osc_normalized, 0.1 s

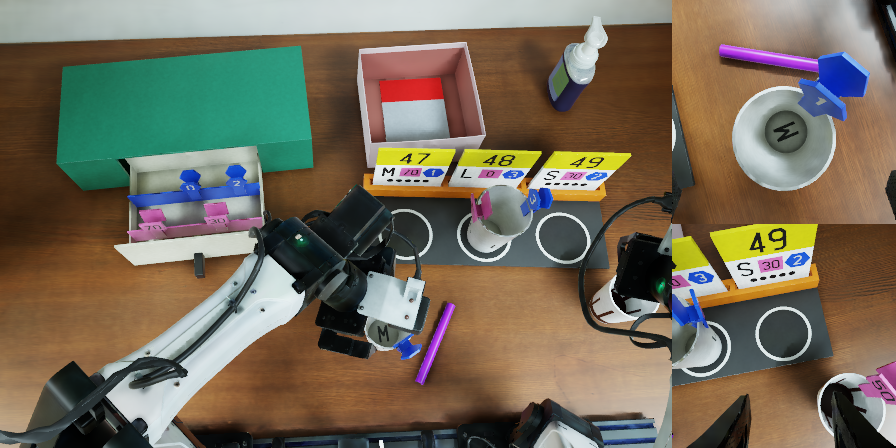R 227 -357 239, 61 -15 -78, -24 -97 -1, 37. L 179 -32 150, -13 -46 -88, -95 30 -2, 97. Camera 26 38 897, 35 -2 -93, -4 -100 1

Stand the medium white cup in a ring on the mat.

[0.000, 0.000, 0.000, 0.000, 0.000, 0.000, 0.23, 0.007, 0.002, -0.021, 0.004, 0.005, -0.032, -0.99]
